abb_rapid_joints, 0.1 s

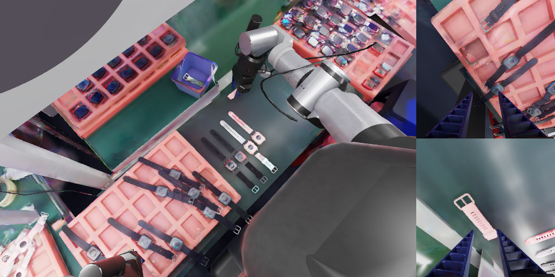R joints -53 -41 11 -30 -55 75 13, 457 -395 18, 7 10 -99, -86 52 0, 40. L joints -16 66 -12 -144 73 105 -32, 207 249 167, 0 0 -100, 87 -49 -1, 44. Camera 176 39 862, 24 -23 -94, -70 -71 0
T_ROB_R: MoveAbsJ [-52.9,-40.9,11.1,-29.7,-54.5,74.7,13.2], vmax, fine, tool0;
T_ROB_R: g_MoveTo 39.6;
T_ROB_L: MoveAbsJ [-16.1,65.8,-12.2,-143.5,72.7,105.2,-32.1], vmax, fine, tool0;
T_ROB_L: g_MoveTo 43.9;

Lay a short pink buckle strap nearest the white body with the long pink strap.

T_ROB_R: MoveAbsJ [-54.2,-40.2,11.3,-26.0,-54.4,73.3,11.6], vmax, fine, tool0;
T_ROB_R: g_MoveTo 35.8;
T_ROB_L: g_MoveTo 43.6;
